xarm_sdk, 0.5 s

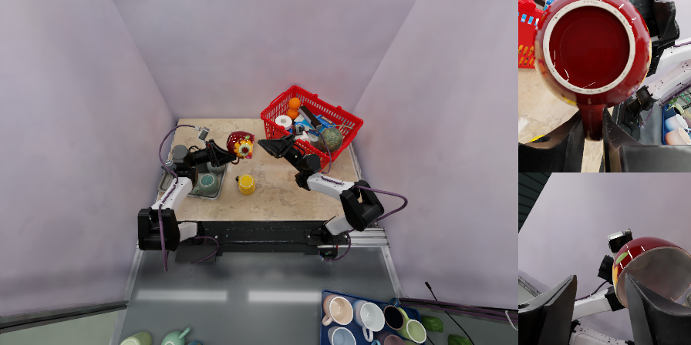R 287 -1 390, 45 74 50, 58 19 -79, 53. L 276 125 305, 30 -95 6, -78 -21 58, 16. Camera -164 18 969, 48 0 -88, -1 -100 0
right.set_servo_cartesian([287.2, -0.8, 390.3, -57.8, -20.3, -43.2])
right.set_gripper_position(517)
left.set_servo_cartesian([276.4, 124.5, 305.2, 84.4, -54.2, 22.0])
left.set_gripper_position(156)

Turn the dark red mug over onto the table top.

right.set_servo_cartesian([284.5, 2.0, 387.0, -57.8, -19.5, -42.1])
right.set_gripper_position(507)
left.set_servo_cartesian([282.6, 118.4, 326.3, 73.4, -57.2, 34.4])
left.set_gripper_position(0)
